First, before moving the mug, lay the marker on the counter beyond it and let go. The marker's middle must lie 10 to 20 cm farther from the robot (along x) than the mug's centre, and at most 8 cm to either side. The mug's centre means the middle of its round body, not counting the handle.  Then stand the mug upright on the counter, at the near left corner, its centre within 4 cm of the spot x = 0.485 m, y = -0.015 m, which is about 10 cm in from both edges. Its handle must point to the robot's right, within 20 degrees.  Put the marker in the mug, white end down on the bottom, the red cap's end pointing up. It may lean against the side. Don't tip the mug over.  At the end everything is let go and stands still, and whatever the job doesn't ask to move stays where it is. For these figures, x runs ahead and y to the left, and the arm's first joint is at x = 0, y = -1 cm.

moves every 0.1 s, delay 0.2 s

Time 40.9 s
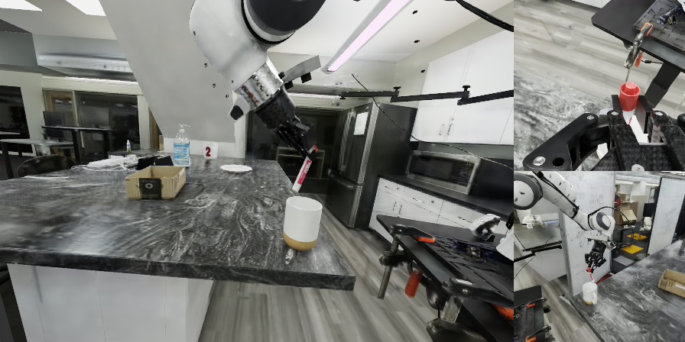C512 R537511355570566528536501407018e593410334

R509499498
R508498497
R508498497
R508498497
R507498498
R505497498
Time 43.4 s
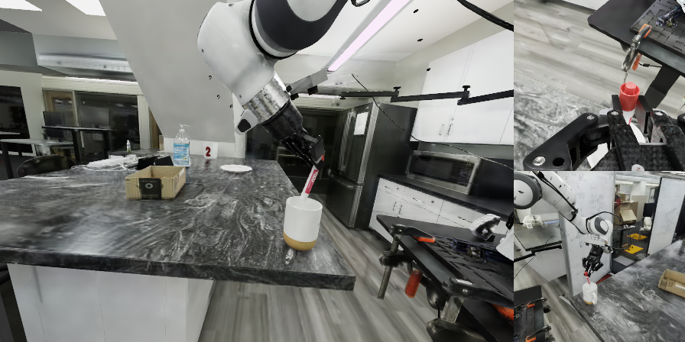C512 R540518354571565528537499407018e593411334

R497547502503502500490
R496538502504501500490
R496530503504501500490
R495521504504500500490
R494516505504500500490
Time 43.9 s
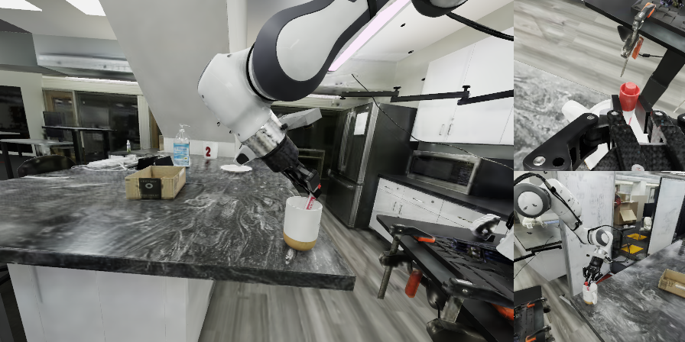C512 R541534353572565525536496407018e588417336

R494511505505500500490
R494507505505500500490
R493505505505500500490
R493503505505500500490
R493503505505500500490
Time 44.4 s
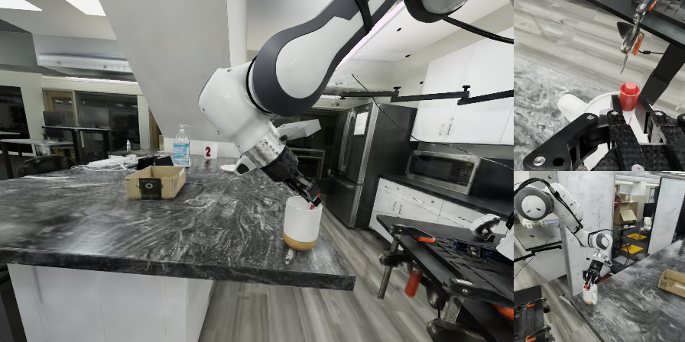C512 R541539353572565525536496407018e586419336

R494503505505500500490
R495503503504500500490
R497502502
hold
hold
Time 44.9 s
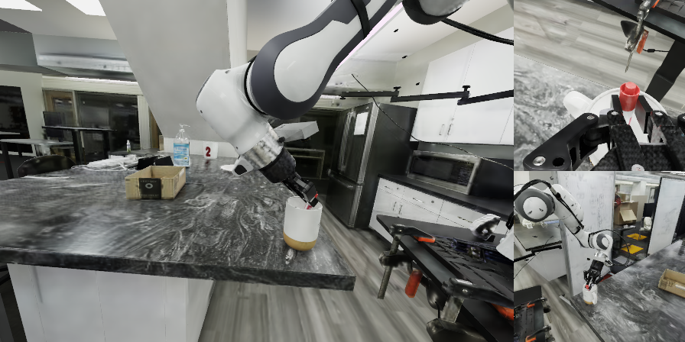C512 R540540354571565527536499407018e585420336

R501497501
R502497500
R503497500
R502498499
R502498499
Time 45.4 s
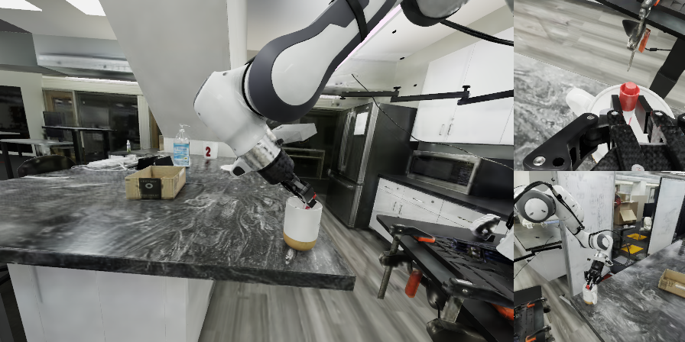C512 R539540354571564528536500407018e584421336

R501498499
hold
hold
hold
R500499500499500500521
R501499500499500500521
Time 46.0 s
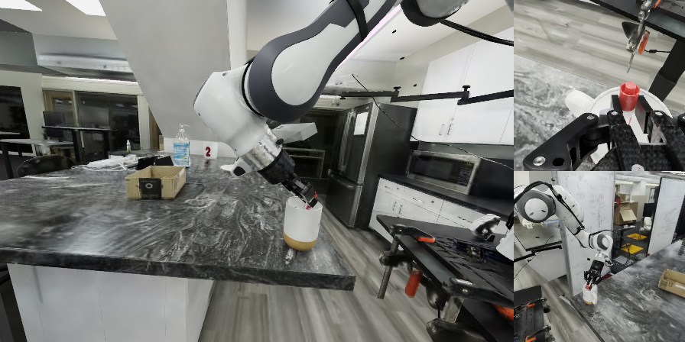C512 R540540354572564528536500407018e584421336

R501499500499500500521
R501499500499500500513
R501499500499500500505
hold
R499496499498500502500
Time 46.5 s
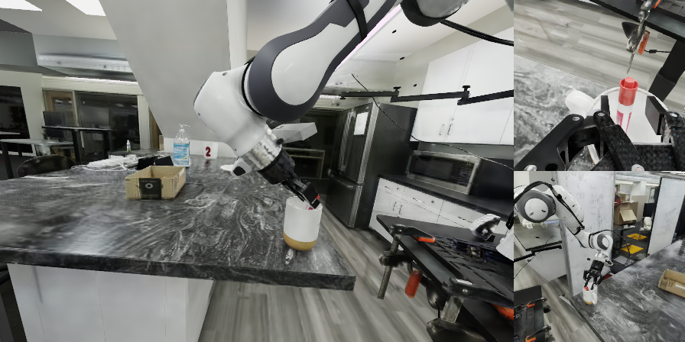C512 R540540354572564528536500407039e584421336

R497493498498500504500
R491485496496500509500
R487479493493500514500
R483472490491500520500
R483467490489499524500
R486468490490499523500
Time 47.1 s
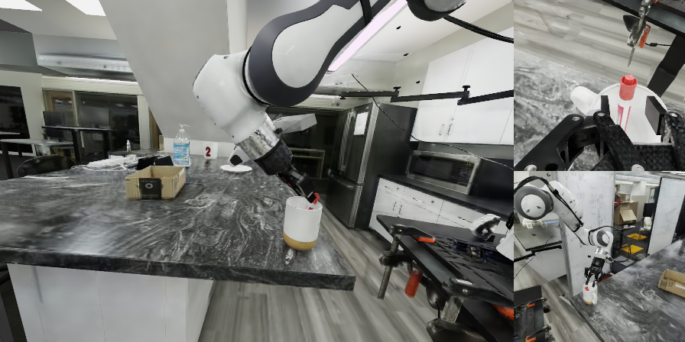C512 R535535354567569526536501407039e588417336

R491471491491499520500
R496481492493499515500
R499491493494499511500
R501500494496499508500
R502505495497499505500
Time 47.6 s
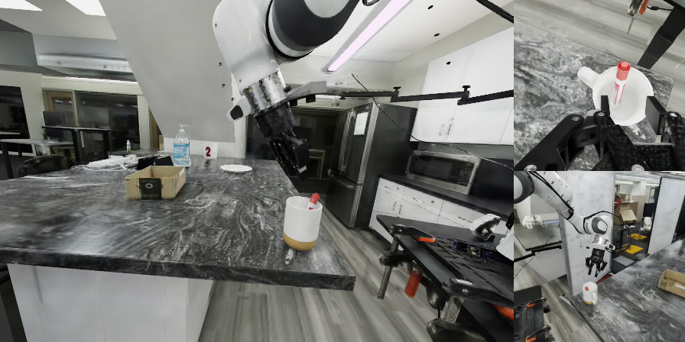C512 R529523352550584520536501407039e599405336

R502507496497499504500
R502506496497500503500
R501505497497500503500
R500505497497500503500
R501503498498500502500
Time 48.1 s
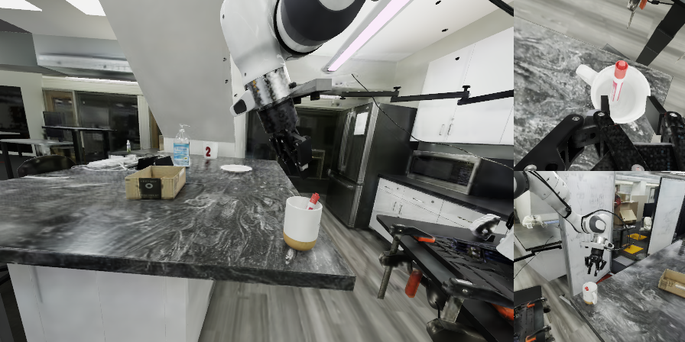C512 R529522351546587519536501407039e602403335

R501502499
hold
hold
hold
hold
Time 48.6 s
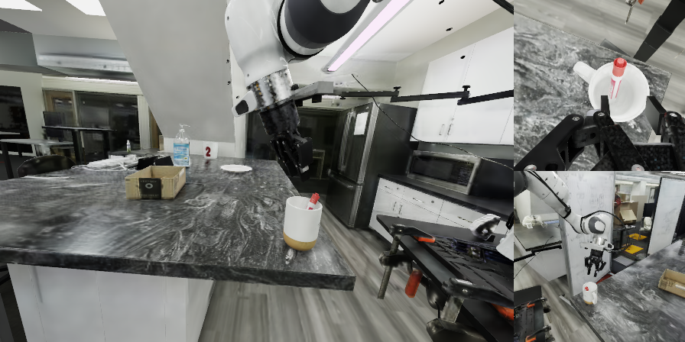C512 R529523350544588517536500407039e603402335

hold
hold
hold
hold
hold
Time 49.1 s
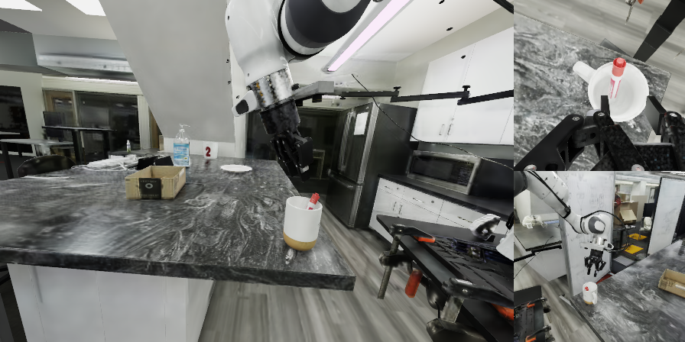C512 R529523350544588517536500407039e603402335

hold
hold
hold
hold
hold
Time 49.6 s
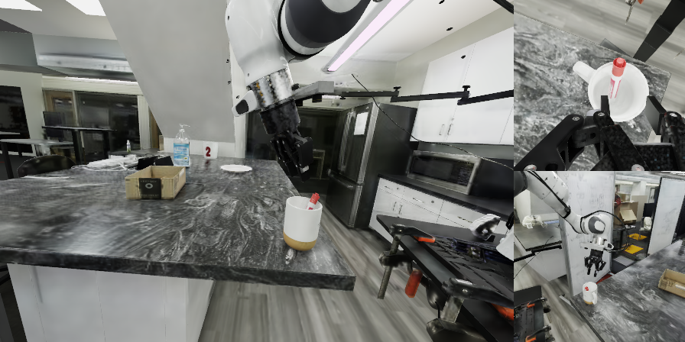C512 R529523350544588517536500407039e603402335

hold
hold
hold
hold
hold
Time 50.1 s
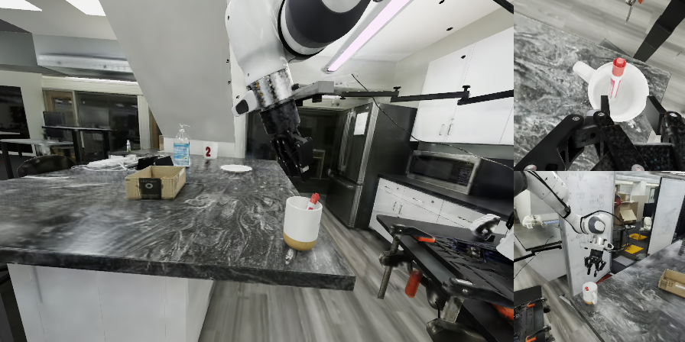C512 R529523350544588517536500407039e603402335

done
